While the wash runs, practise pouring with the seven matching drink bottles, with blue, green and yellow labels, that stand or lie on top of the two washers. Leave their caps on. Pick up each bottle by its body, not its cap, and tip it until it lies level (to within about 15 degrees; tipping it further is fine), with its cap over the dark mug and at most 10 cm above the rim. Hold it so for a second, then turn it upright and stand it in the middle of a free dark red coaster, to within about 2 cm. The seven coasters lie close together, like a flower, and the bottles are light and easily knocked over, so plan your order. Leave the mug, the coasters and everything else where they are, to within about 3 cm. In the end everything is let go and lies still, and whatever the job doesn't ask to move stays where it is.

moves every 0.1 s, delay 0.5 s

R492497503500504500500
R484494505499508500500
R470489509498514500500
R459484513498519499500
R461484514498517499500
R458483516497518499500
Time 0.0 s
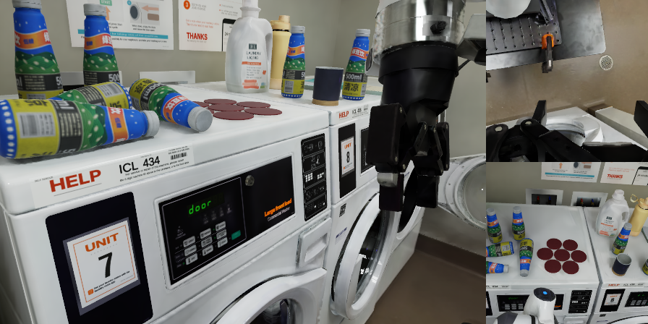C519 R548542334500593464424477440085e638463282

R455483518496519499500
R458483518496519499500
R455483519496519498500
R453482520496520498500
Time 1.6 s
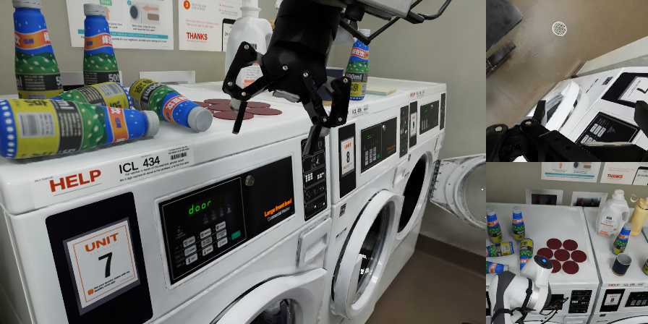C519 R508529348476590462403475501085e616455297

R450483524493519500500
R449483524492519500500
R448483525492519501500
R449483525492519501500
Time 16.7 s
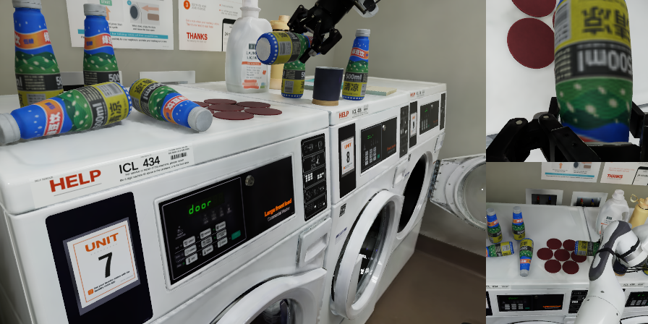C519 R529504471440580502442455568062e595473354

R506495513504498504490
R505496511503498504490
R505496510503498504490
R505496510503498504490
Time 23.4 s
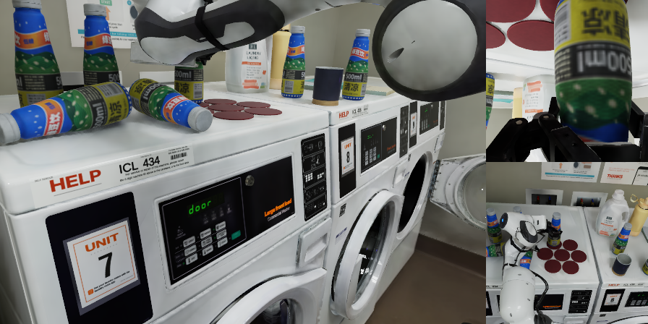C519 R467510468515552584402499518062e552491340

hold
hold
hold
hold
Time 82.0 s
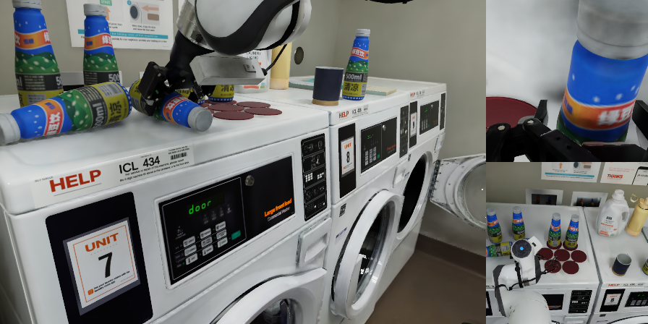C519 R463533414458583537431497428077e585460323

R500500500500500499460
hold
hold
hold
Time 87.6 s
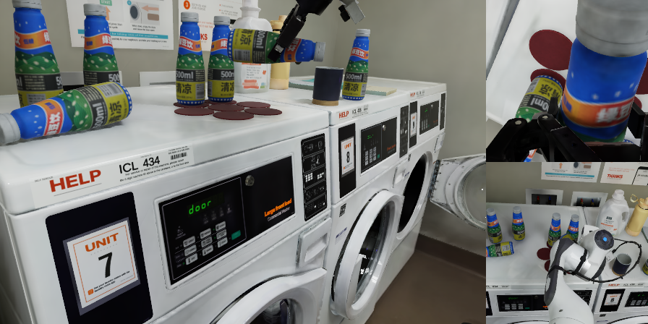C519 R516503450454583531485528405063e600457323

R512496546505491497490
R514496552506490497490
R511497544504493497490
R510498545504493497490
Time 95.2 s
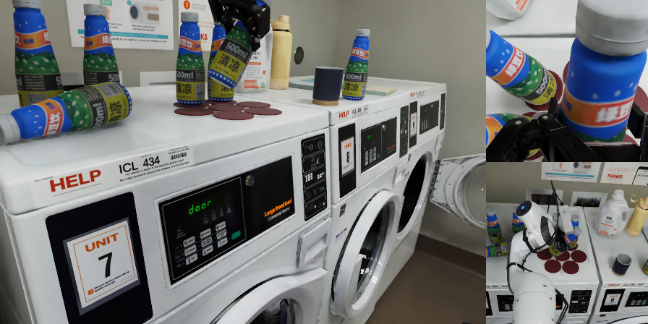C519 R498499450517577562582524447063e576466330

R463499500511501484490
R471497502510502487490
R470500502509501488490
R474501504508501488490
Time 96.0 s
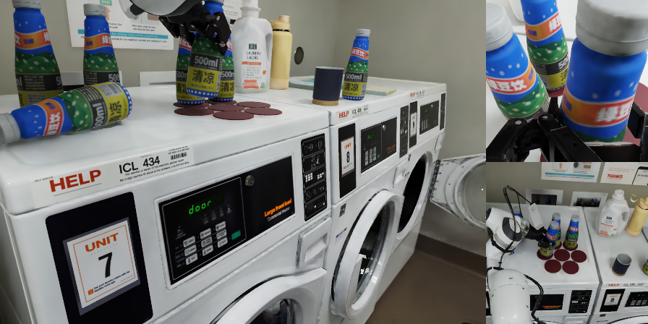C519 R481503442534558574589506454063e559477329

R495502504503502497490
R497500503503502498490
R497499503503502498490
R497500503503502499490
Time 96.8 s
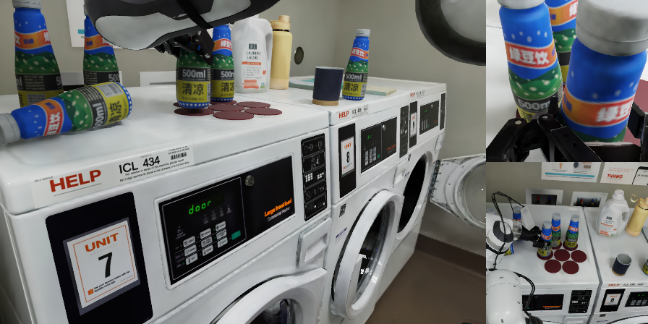C519 R475508443539551577589499455063e551485331

R498501502503502500490
R498501502503502500490
R499499502503501500490
R499499502503502500490
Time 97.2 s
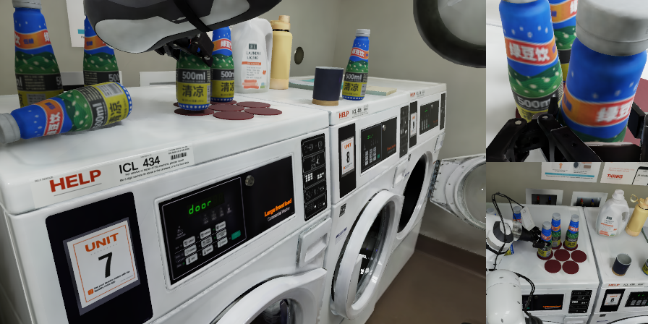C519 R475509443540551577589499455063e551485331

R499499502504502500490
R499499502504501500490
R498499502503501500490
R498499502
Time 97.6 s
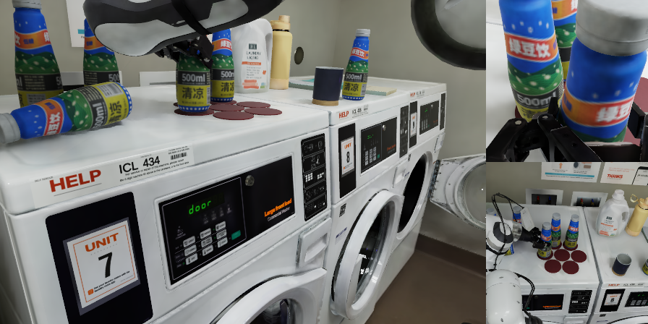C519 R475510443540551576589498455063e551486331

R499499502
R499498502
R499498501
R498498501
R498499501
R498499501
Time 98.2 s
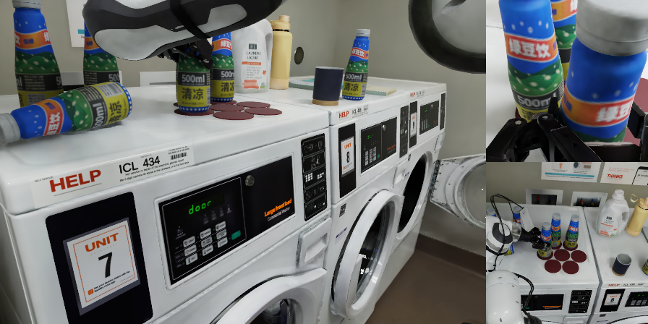C519 R474510443541549577589499454063e550486330

hold
hold
hold
hold
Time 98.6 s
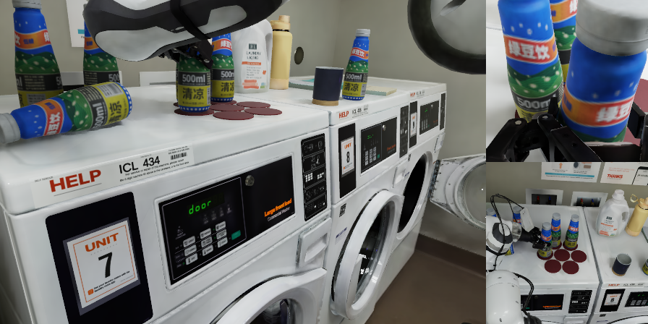C519 R475510443541548577589499454063e550486330

hold
hold
hold
R501500500500500500522
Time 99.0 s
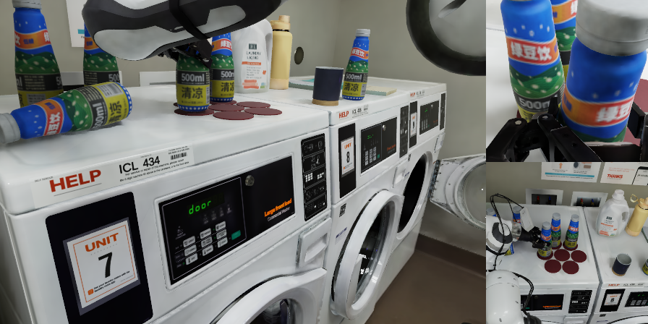C519 R474510443541548578589500454063e550487330

R501500500500500500522
R501500500500500500522
R501500500499500500516
R501501500499500500508
R500501499
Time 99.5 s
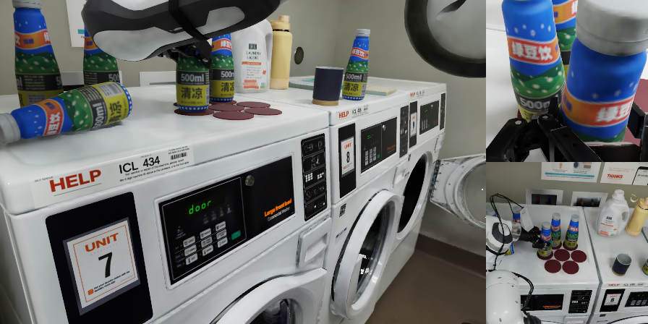C519 R474510443541548578589500454063e550487331

hold
hold
hold
hold
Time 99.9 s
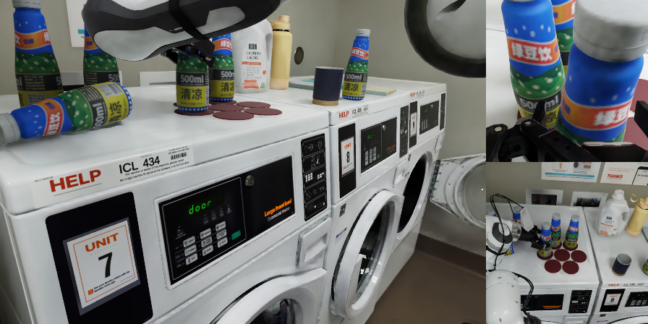C519 R474510443541548578589500454085e550487331

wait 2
R496501492
R493501485
R485501473498500503500
R479500464497500505500
R480499464497500505500
R478498462496500509500
R476499462495501512500
R475499460493501515500
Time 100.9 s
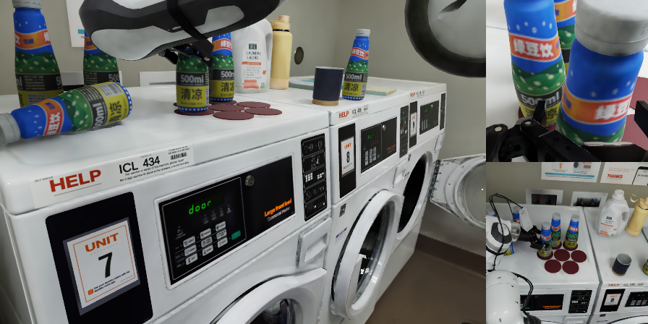C519 R473510442540549577589500454085e550487330

R474498457492501516500
R473498456492501517500
R475498457492502516500
R475499457491502516500
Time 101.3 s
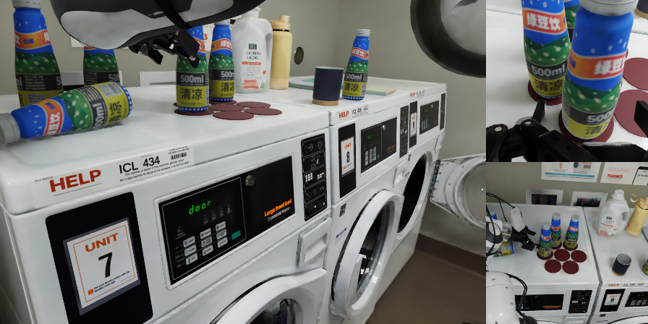C519 R466510432536554576590502456085e549487328

R475500457491502516500
R475501457491502515500
R475501457491502515500
R476502459491502514500
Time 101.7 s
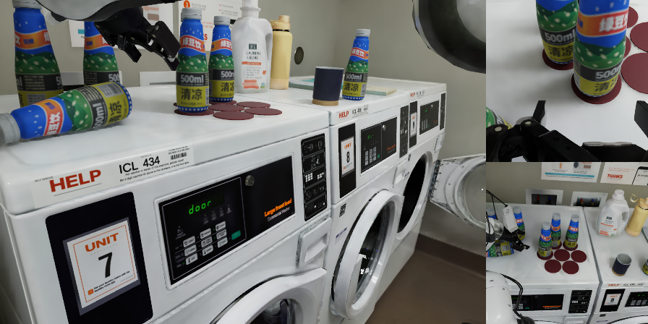C519 R457511421526566571590511457085e548487326

R478502463492503513500
R483501473495503510500
R485501478496502509500
R486501481497502508500
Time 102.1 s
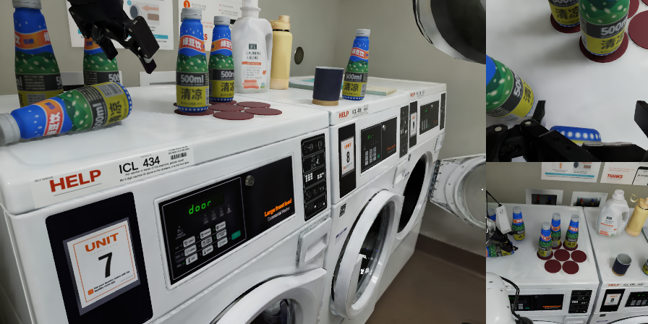C519 R449511409515576564588519456085e548486324

R487501482497502508500
R489501484498502507500
R491500485498502506500
R494500488499502505500
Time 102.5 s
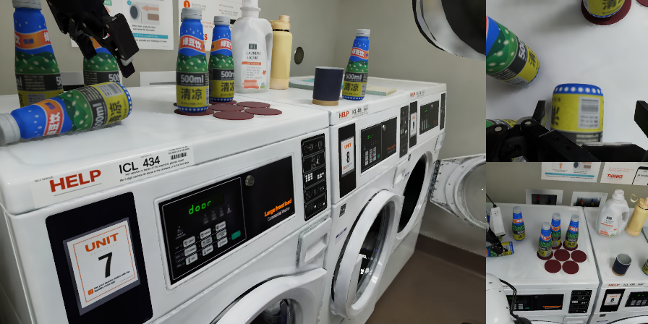C519 R443512399507582557585524454085e548486323

R494500488499502504500
R494500489499502504500
R493500488498502505500
R494499489499502504500
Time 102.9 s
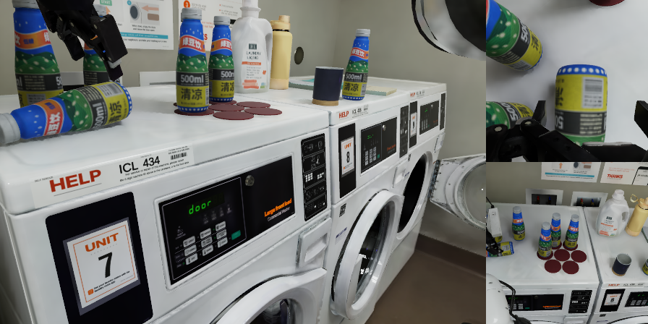C519 R439513395503584554584527453085e548486323

R495499491500502504500
R497498494500502503500
R498499495500503503500
R498499495500503502500
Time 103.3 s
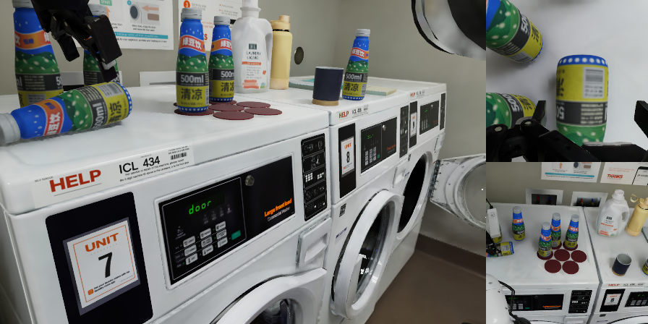C519 R438514393501585552584528453085e548486323

R499499495501502502500
R499499496e502496497
R499499497
hold
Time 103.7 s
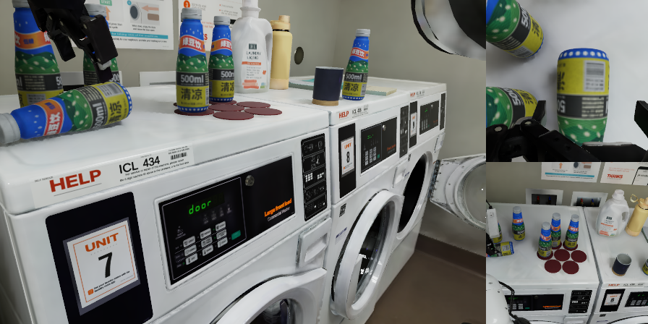C519 R437514392500586551583528452085e548486323

R502500500
R503500501
R503500502
R503500502
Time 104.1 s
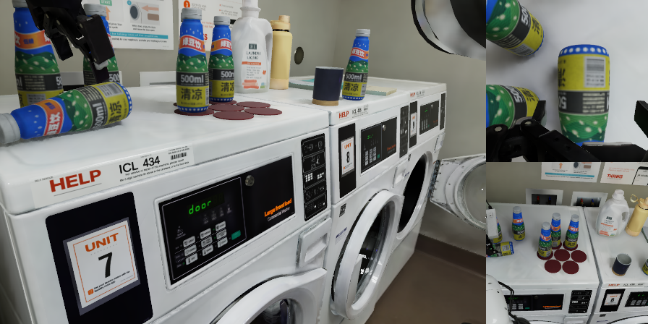C519 R436513391499586551582530451085e548486322

R502500501
hold
hold
hold
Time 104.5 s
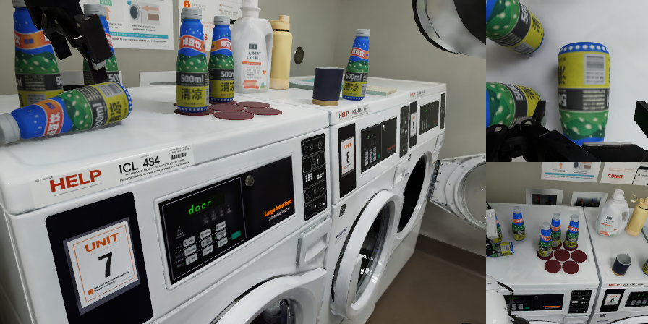C519 R436513390499586551582530451085e548485322

hold
hold
hold
R496508500499500500500
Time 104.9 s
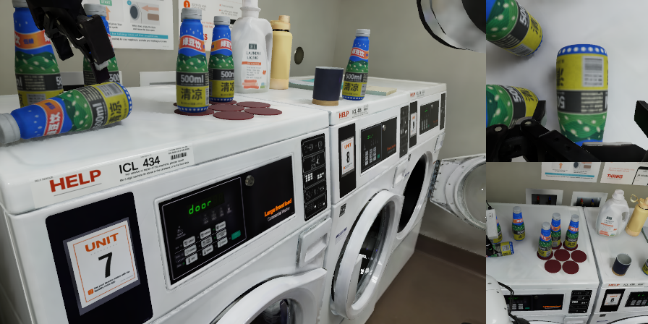C519 R437513390499586551582530451085e549484322

R493517500
R487530500
R483541500498500500500
R482544500
R482542501
R484534501
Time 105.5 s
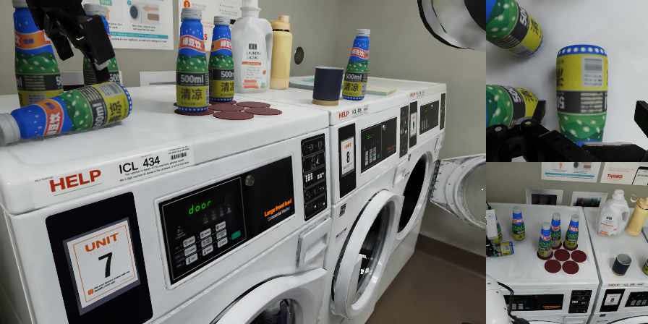C519 R437514390499586552582530451085e549484322

R487526501
R490518501
R491513500
R493509500
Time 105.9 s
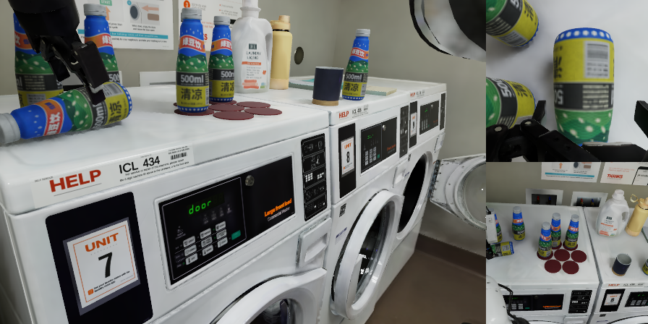C519 R434523390500586551582529451085e547486322

R494506500
R495505500
R495504500
R495504500
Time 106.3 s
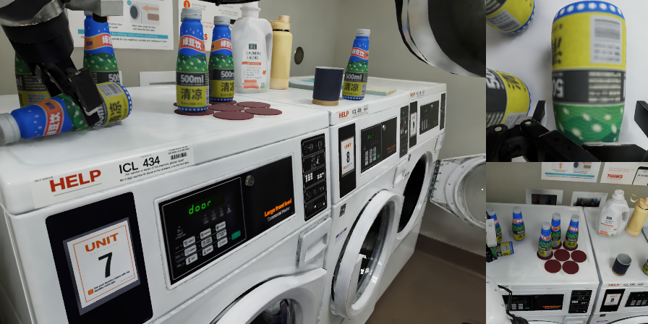C519 R431531390500586551582529451085e545489323

R495504500
R495504500
R496503500
R496501500
R497499500
R497499500499500501460
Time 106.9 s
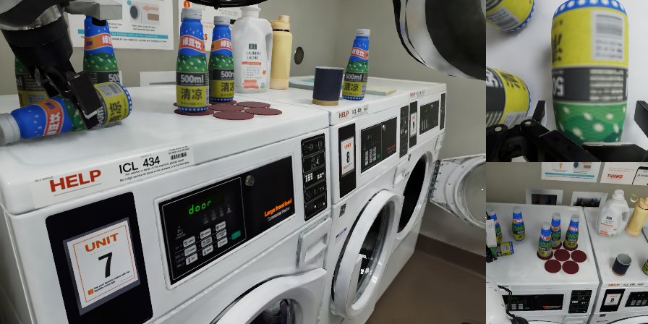C519 R431532390500586551582529451085e545489323

R499499500499500501460
R500500500499500500460
R501501501499500500460
R501501501499500500460
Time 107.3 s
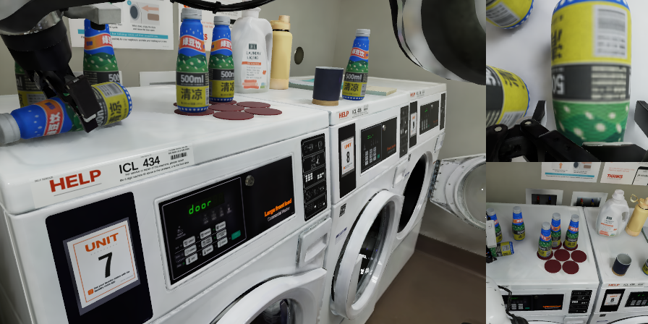C519 R430533390500586551582529451085e545490323

R502501501499500499460
R502501500499500499460
R502501500500500499460
R502501499
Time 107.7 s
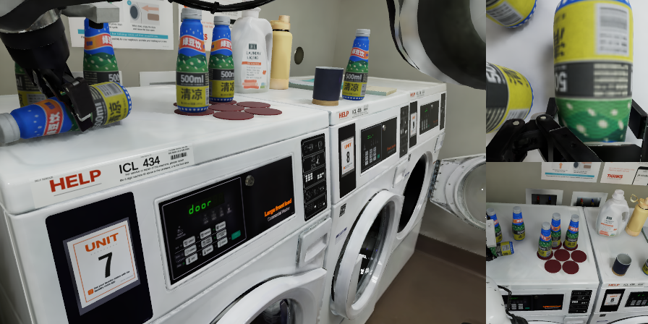C519 R429532390499586551582530451065e544491323

R502500499
R502500499
hold
R501492499
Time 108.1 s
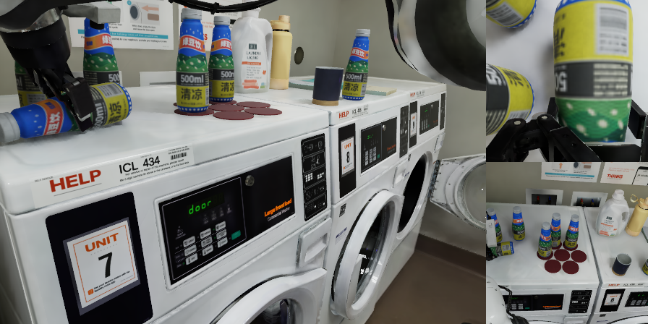C519 R429533391499586550581530450064e544491323

R501485500
R500472500
R498461500
R496467500
R494479500
R492492500
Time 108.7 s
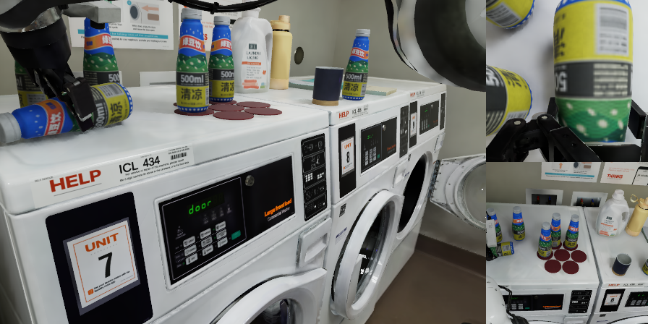C519 R430532391500587550581529450064e544491323

R493498500
R494498499
R496496499
R497495499
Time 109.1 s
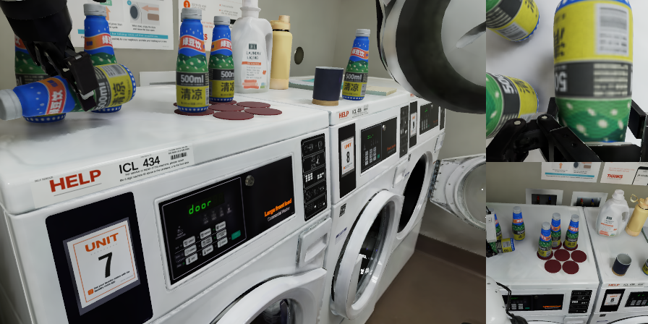C519 R431523391501587549581528449064e542495324

R499496500
R500497501
hold
hold
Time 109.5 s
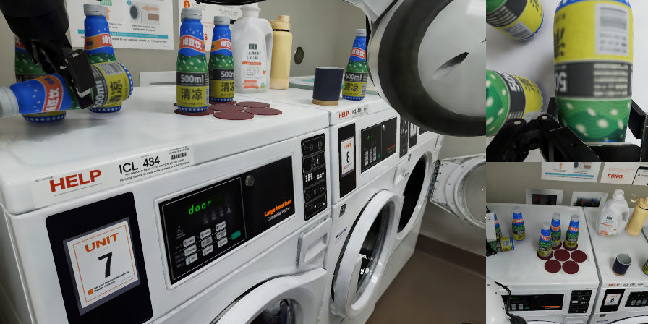C519 R430523391500587549582528450064e540498324

hold
hold
hold
hold
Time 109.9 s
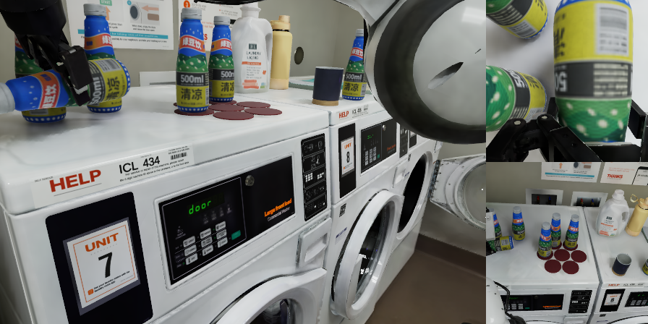C519 R429522390499587550582529451064e539499324

hold
R509498502499501501490
R511498502
R522495504499503501490
